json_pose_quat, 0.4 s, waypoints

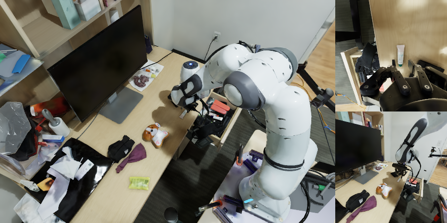R 511 -187 48, 0 0 -100, 100 4 0, 38. Camera 158 441 1056, 35 -45 -82, -79 -61 0
{"arm": {"position": [0.511, -0.187, 0.048], "rotation": [0.001, -0.693, -0.721, -0.001], "gripper": 0.038}}

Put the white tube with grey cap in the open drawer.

{"arm": {"position": [0.510, -0.188, 0.049], "rotation": [0.000, -0.692, -0.722, 0.003]}}
